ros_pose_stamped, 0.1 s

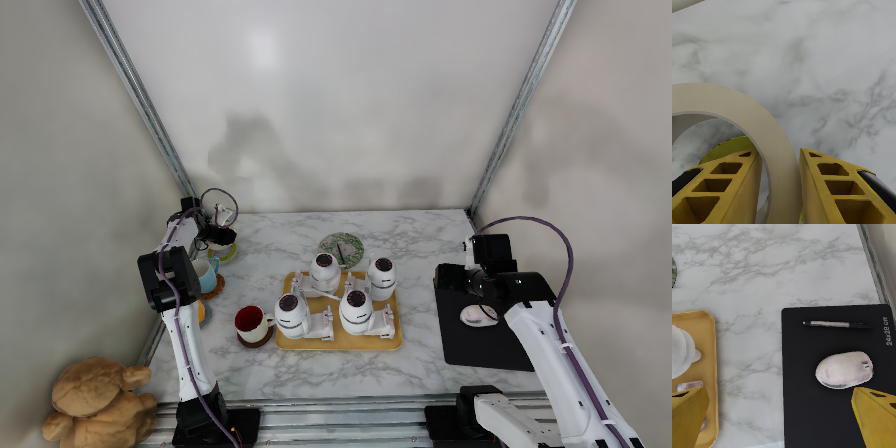R 272 -313 226, 60 -8 -79, -15 -99 -1, 89. L 574 405 73, 52 -28 -81, -44 -90 2, 22. Camera -116 -2 841, 69 1 -72, -1 -100 -2
right_pose: {position: {x: 0.2718, y: -0.3135, z: 0.2264}, orientation: {x: 0.945, y: -0.071, z: 0.320, w: 0.020}}
right_gripper: {position: 0.0885}
left_pose: {position: {x: 0.5739, y: 0.4053, z: 0.0730}, orientation: {x: 0.926, y: -0.212, z: 0.301, w: 0.080}}
left_gripper: {position: 0.0218}

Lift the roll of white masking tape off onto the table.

right_pose: {position: {x: 0.2773, y: -0.3362, z: 0.2035}, orientation: {x: 0.923, y: -0.194, z: 0.327, w: 0.058}}
right_gripper: {position: 0.0875}
left_pose: {position: {x: 0.5495, y: 0.3681, z: 0.0964}, orientation: {x: 0.933, y: -0.208, z: 0.285, w: 0.076}}
left_gripper: {position: 0.0000}
